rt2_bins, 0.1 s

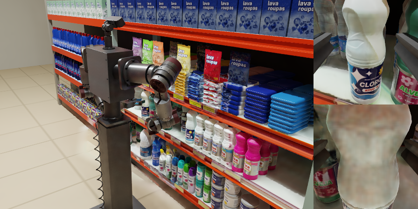R 501 -75 169, 99 10 -9, 10 -100 -1, 82. L 349 313 171, 95 31 -8, 31 -95 0, 72. Camera -766 -1443 892, 55 76 -34, 81 -59 0

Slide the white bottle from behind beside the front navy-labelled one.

0 128 127 127 128 129 128 12 128 128 128 128 128 128 29
